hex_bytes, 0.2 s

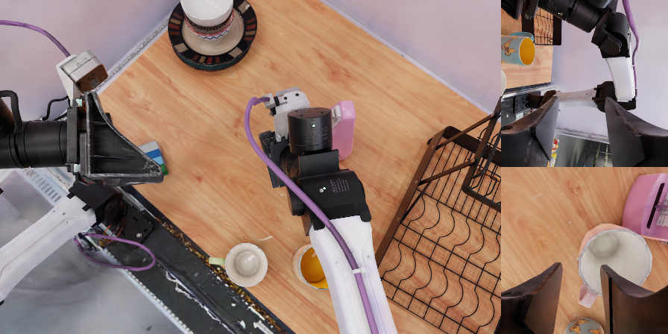R 67 616 172, -17 82 54, 95 0 31, 36. L -127 409 106, 97 21 10, 22 -97 -7, 47. Camera 763, 0 97 25, 100 0 0

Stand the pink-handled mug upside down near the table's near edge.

80080080080080080093D7AF8327F97CD7C683C734
